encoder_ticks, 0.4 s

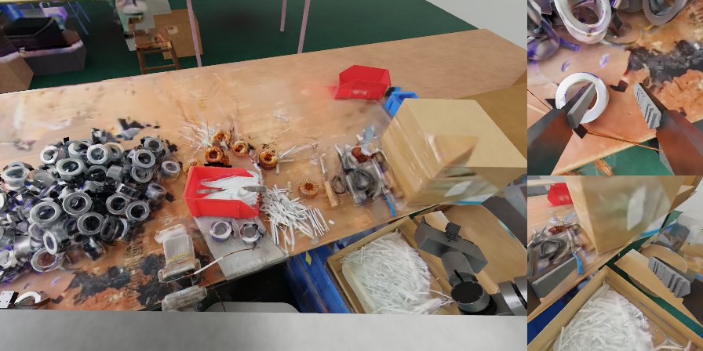R joints 145 -38 -44 103 -22 -84 -32, 425 -564 123, 78 -40 -48, -45 -89 0, 78. L joints 126 72 -88 -105 -9 36 -11, 210 567 63, 54 -1 -84, 1 -100 2, 42. Torso joints 10. Base. Camera 80 -2 809, 60 -3 -80, 1 -100 4
3701,1621,1548,3225,1795,1088,1684,78,3477,2864,1044,848,1940,2461,1922,42,10,0,0,2048

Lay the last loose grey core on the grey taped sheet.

3701,1621,1548,3225,1795,1088,1684,78,3499,2859,1023,853,1938,2453,1922,42,10,0,0,2048
